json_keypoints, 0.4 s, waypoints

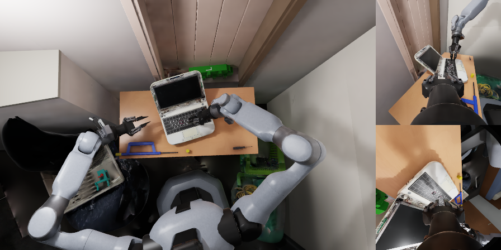R 469 -144 100, 8 62 -78, -77 54 34, 21. L 533 53 145, 14 -88 -45, -99 -16 0, 27. Camera 284 -81 1363, 13 -4 -99, -31 -95 0
{"right": {"points": [459.4, -217.6, 193.5, 485.1, -154.5, 92.7, 453.6, -132.6, 106.6]}, "left": {"points": [515.2, 158.6, 199.5, 509.4, 49.3, 144.9, 555.7, 56.8, 145.1]}}

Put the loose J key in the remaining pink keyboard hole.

{"right": {"points": [429.2, -218.6, 174.9, 458.7, -140.7, 87.2, 445.5, -120.9, 105.6]}, "left": {"points": [586.0, 170.1, 179.3, 606.4, 54.1, 154.2, 625.7, 59.2, 154.3]}}
